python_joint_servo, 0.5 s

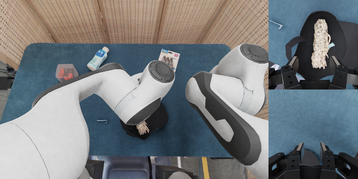R joints -10 -22 4 -155 2 132 9, 381 -287 223, 0 0 -100, -87 -49 0, 30. L joints -19 -9 -24 -144 0 128 -117, 313 -30 199, -5 13 -99, 49 -86 -14, 57. Camera 145 -16 843, 38 2 -92, 7 -100 1
right.servo_j([-0.172, -0.389, 0.073, -2.699, 0.041, 2.307, 0.150])
right.gripper.move(0.030)
left.servo_j([-0.334, -0.162, -0.424, -2.505, -0.009, 2.229, -2.043])
left.gripper.move(0.057)

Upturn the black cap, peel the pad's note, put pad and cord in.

left.servo_j([-0.326, -0.162, -0.433, -2.493, -0.021, 2.213, -2.035])
